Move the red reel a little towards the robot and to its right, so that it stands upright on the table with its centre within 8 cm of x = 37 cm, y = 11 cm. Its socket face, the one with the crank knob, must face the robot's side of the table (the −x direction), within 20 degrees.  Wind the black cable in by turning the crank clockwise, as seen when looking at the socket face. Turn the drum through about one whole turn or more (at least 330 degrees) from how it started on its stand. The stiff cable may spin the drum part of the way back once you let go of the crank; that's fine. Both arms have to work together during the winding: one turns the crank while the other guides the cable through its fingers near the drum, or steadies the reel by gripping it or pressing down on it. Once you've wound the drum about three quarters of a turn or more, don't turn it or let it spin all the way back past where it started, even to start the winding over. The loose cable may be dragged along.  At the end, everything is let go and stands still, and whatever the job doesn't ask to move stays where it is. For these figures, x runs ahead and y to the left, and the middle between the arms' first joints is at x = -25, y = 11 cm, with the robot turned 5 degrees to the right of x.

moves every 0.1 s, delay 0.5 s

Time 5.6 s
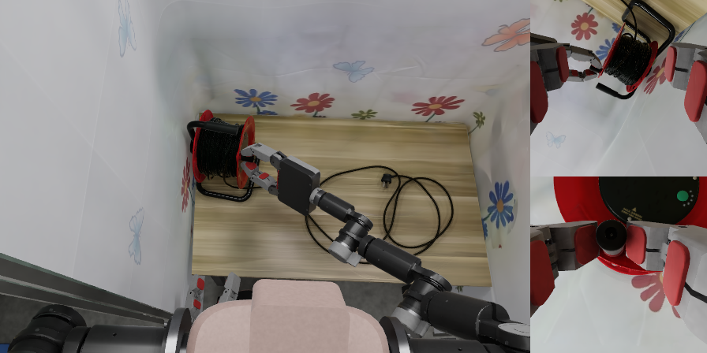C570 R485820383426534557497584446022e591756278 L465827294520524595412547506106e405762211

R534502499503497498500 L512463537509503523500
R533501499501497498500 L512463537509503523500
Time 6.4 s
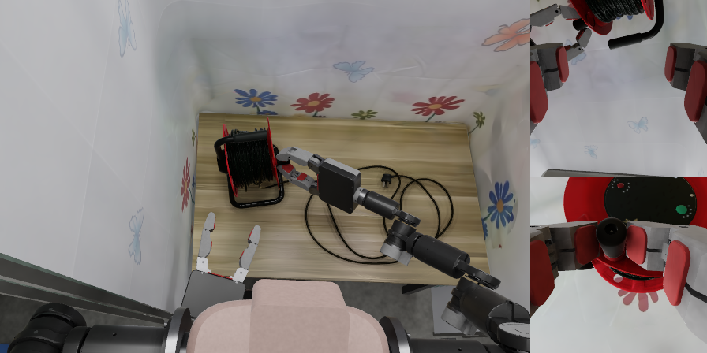C570 R514820380421533552510590458022e619754281 L479797328523507597408470524106e404765217

R515501500500499499500 L515498545503503525500
R510501499 L515500546503503525500
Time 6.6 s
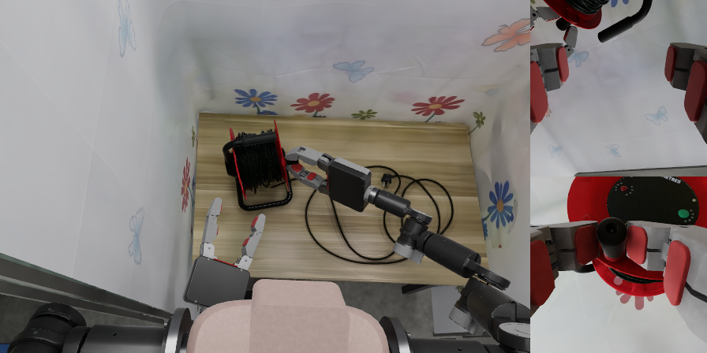C570 R520820380421534550512590458022e622753280 L483791336524505597416452523106e406766219

R506500500 L516501546503503525500
R503500500 L514499543503503524500
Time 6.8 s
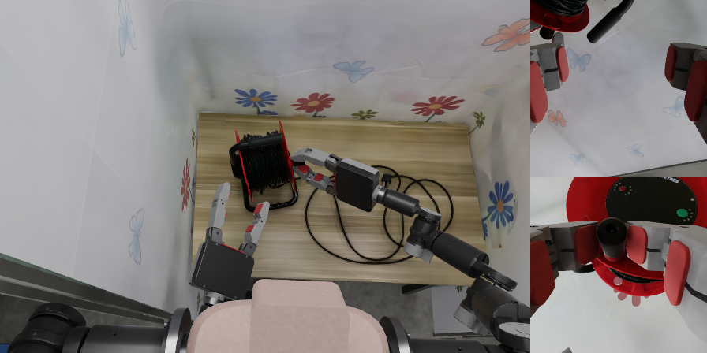C570 R525820379421535549513589457022e625752280 L486789345525505597427436522106e410767222

Re497504496 L513500540502504522500
Re496505495 L510501533501503517500
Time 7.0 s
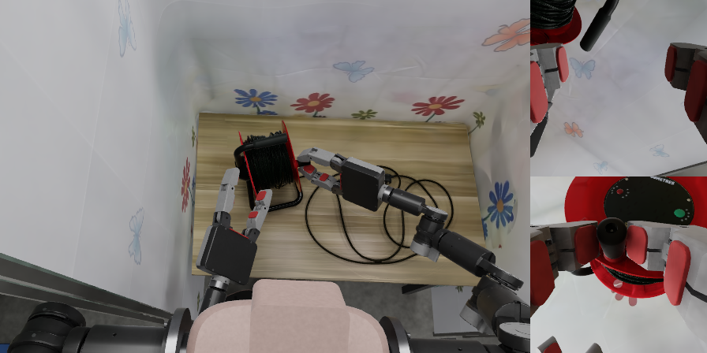C570 R528820379420536549514589457022e627751281 L490789355526507596442422522106e414768226

L507500527502502513500
L505499518502502509500e504499517
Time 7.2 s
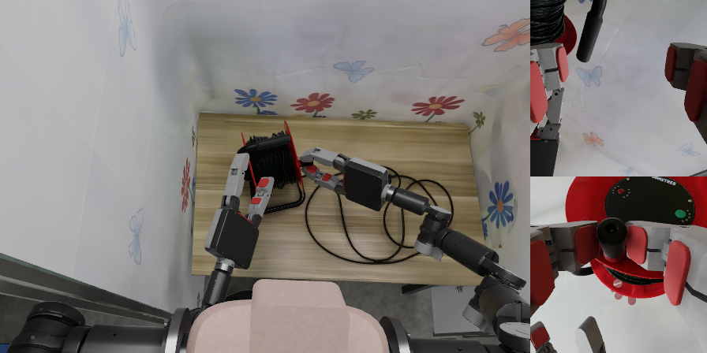C570 R529820379420536549514589458022e628751281 L493789363526509596454413521106e418768230

L503499511501501506500
L502499505
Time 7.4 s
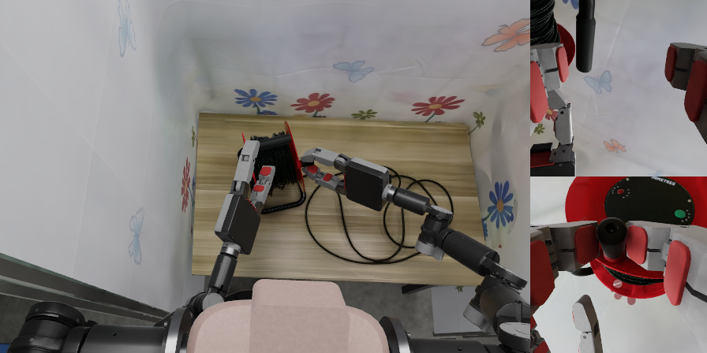C570 R530820380421536549514589458022e628751280 L497790373528512595476405519106e425768236

hold
hold
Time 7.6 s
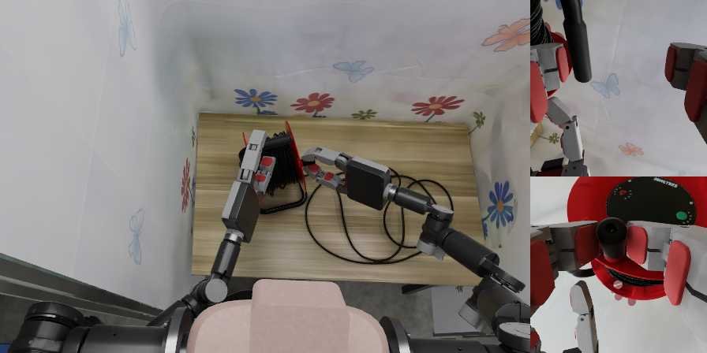C570 R530820380421536549515589458022e628752280 L498790378528514595484403518106e427767239

hold
R501502497496499499500
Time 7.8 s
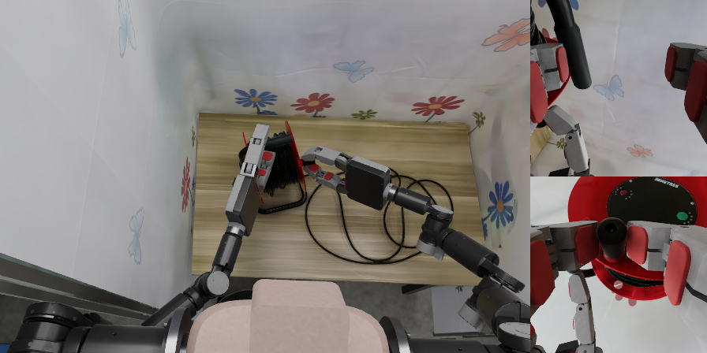C570 R530820380421536549514590458022e627752280 L500790381528514595491402517106e428767242

R501504495492498498500
R504508492492498497500
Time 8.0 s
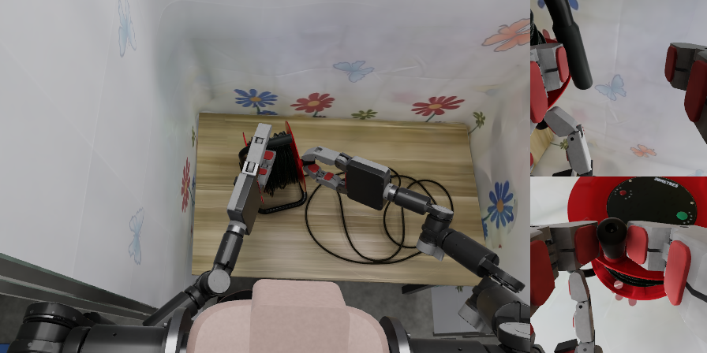C570 R530820380421536549514589458022e627752280 L500790382528514595492402517106e429767243

R506511489492499498500
R505516482490501499500e505503494
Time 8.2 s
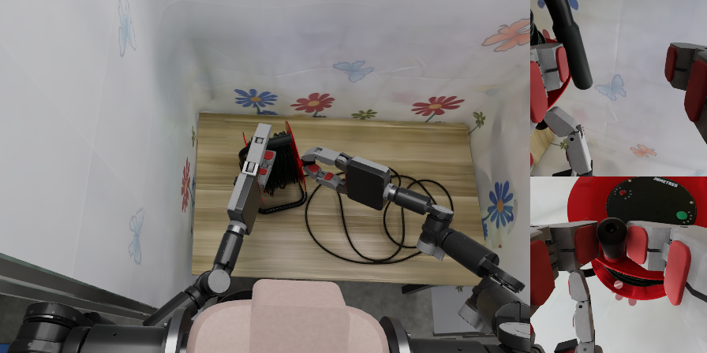C570 R530820380421536549514589458022e628751280 L500790382528514595492402517106e429767243

R503519477489503500500e506508488
R500519475487505502500
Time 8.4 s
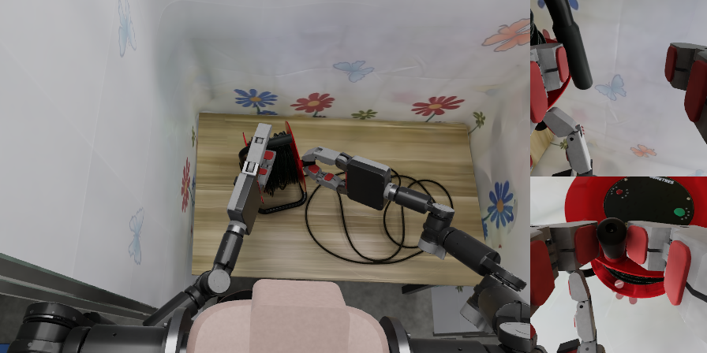C570 R530820379420538547514587453022e628750281 L500790382528514595492402517106e429767243

R497520472485508503500
R491517469480513506500
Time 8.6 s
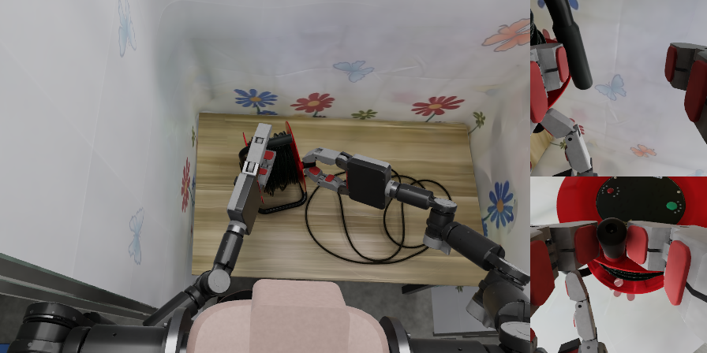C570 R531823377420543543516583447022e630748282 L500790382528514595492402517106e429767243

R486514464475518509500
R483510467475521511500e503519468
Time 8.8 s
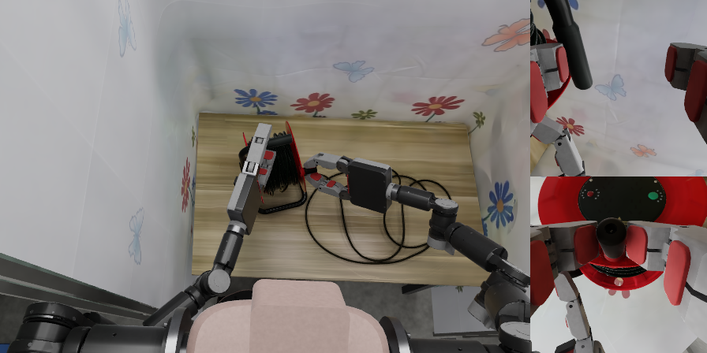C570 R532827373422547541515578440022e632749281 L500790382528514595492402517106e429767243

R481506469474522513500e497520466
R478505472472524515500
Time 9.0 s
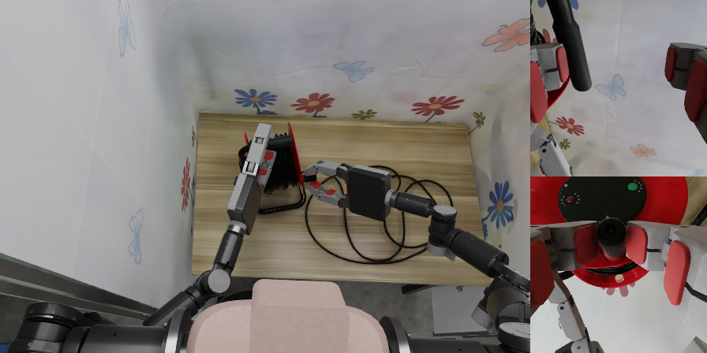C570 R532831367423549540509571430022e634751277 L500790382528514595492402517106e429767243

R475501477472526517500
R470500482472528520500
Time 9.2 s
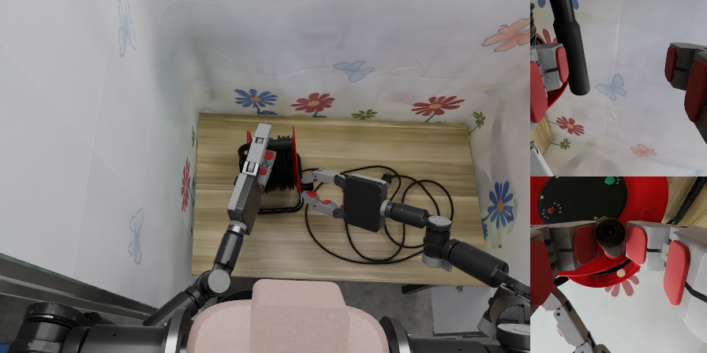C570 R528834360425551542493557418022e635754271 L500790382528514595492402517106e429767243

R466499485471529521500
R464499490470528524500
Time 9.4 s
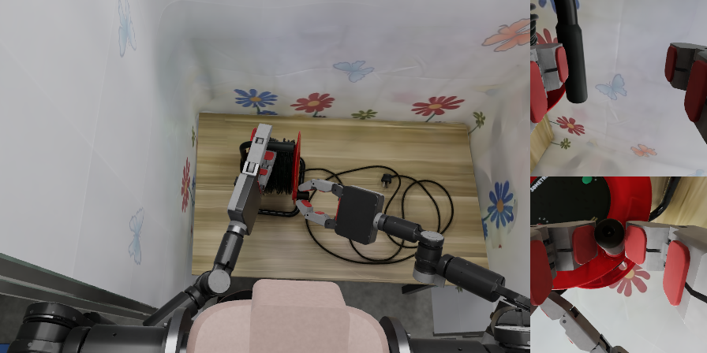C570 R525836354427552545472537412022e635758264 L500791382528515595492402518106e429767243

R462498495471527526500
R463499500472525525500
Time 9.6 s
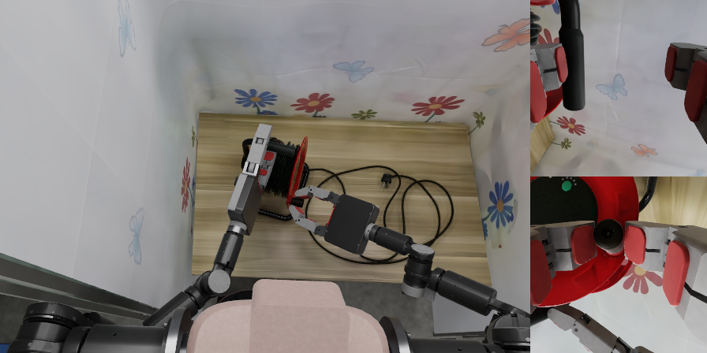C570 R520837349430552549451515414022e630763256 L500791381528515595492402518106e429767243

R462498502473524526500
R465496507478519523500e445491491
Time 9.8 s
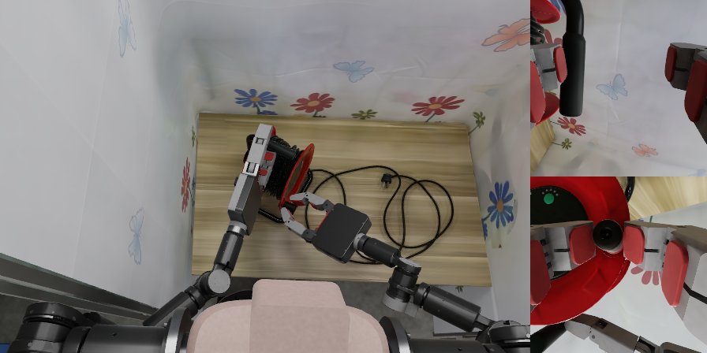C570 R513837346433552553433488427022e621767248 L500791381528515595492402518106e429767243

R470498509481515520500
R476498510486511517500
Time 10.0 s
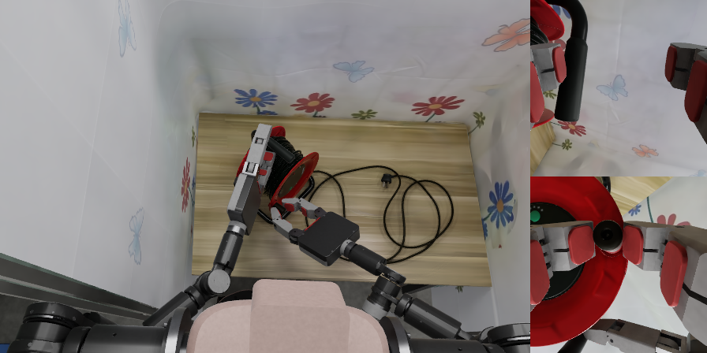C570 R507837346434550555426467441022e611770242 L500791382528515595493402518106e429767243

R481498509491508513500
R489499507494505510500
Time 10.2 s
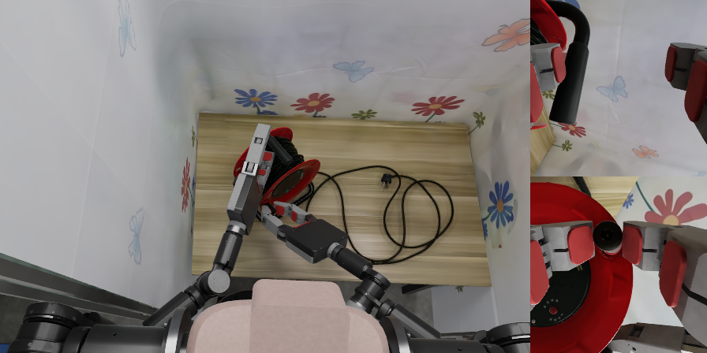C570 R500837346435549558426442465022e598770237 L499791382527515595493402517106e429767243

R492499504496503508500
R497501502498501504500
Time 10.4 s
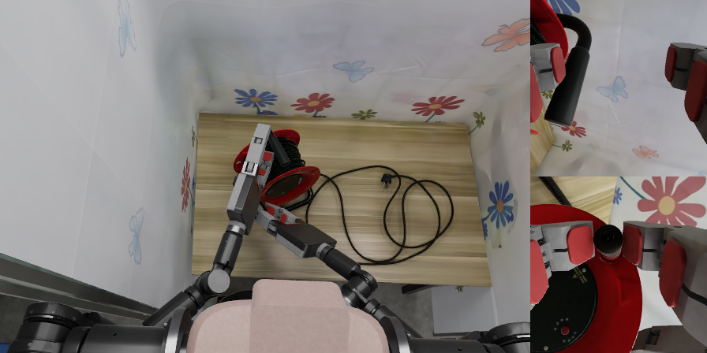C570 R491837348434546559437423489021e586768236 L499791382527515595493402517106e429767243

hold
hold
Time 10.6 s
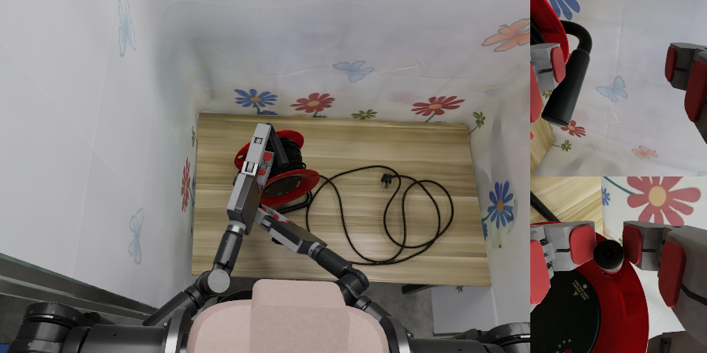C570 R487836349433544560443418496021e583767238 L499791382527515595492402518106e429767243

hold
hold
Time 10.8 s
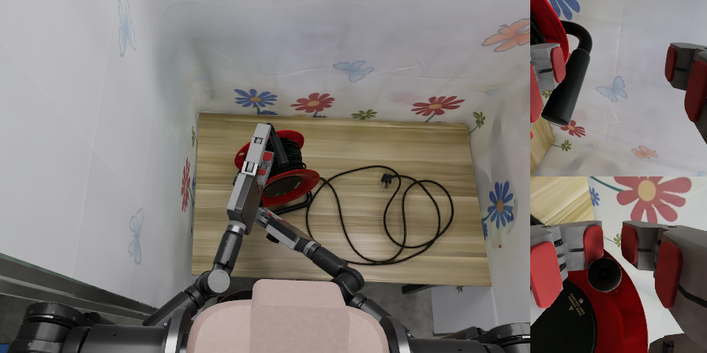C570 R484835350431540561451413502021e582766240 L499791382527515595492402518106e429767243

R504498501501500499524
R507497501502499498524
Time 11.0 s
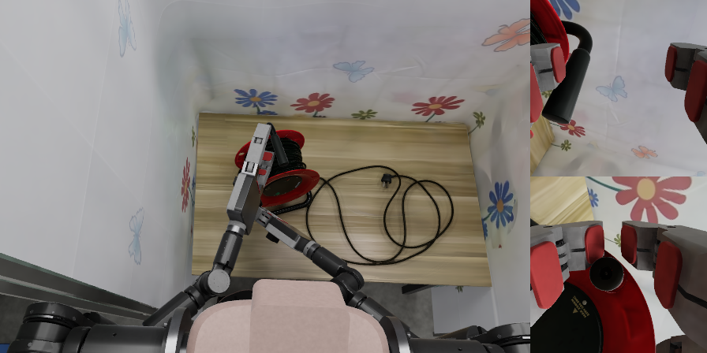C570 R484836350431540560452412503021e582766241 L499791382527515595492402518106e429767243

R511495502504498497507
R514492503505497496500
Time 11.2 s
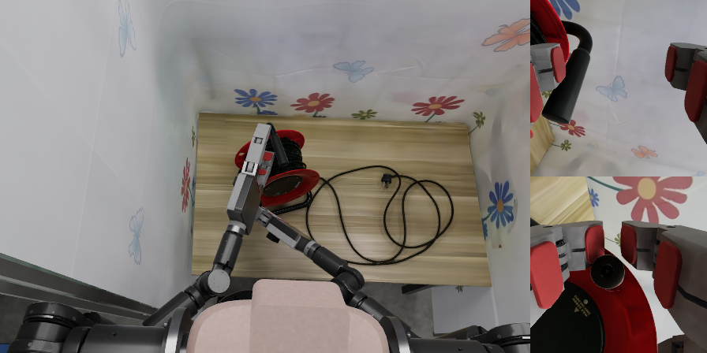C570 R484836350431540560452412503021e582766241 L499791382527515595492402518106e429767243

R515492502505497496505
R515492503505498496500
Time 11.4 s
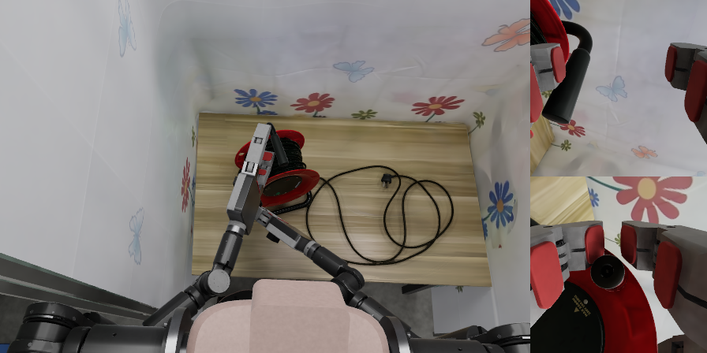C570 R484835350431540560452412503037e583766241 L499791382527515595492402518106e429767243

R512494503503498497500
R508496501502498498500
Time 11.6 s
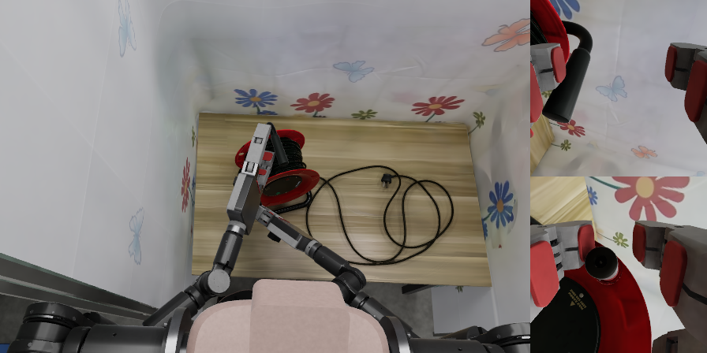C570 R486834351431540561450413500041e585767241 L499791382528515595492402518106e429767243

R504499500502499499491
R501500500501500500487
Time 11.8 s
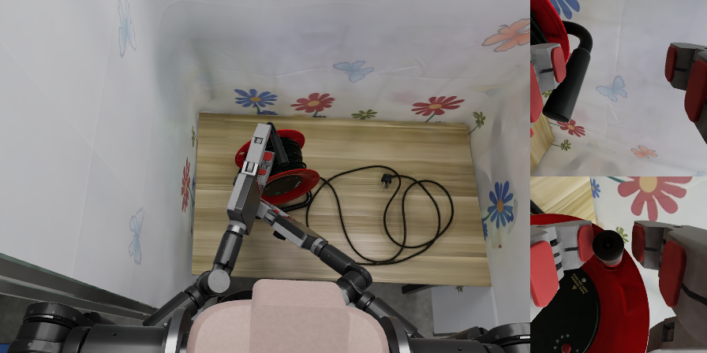C570 R489833352431540561448415496045e587768240 L499791382528515595492402518106e429767243

R501501500500500500505
hold
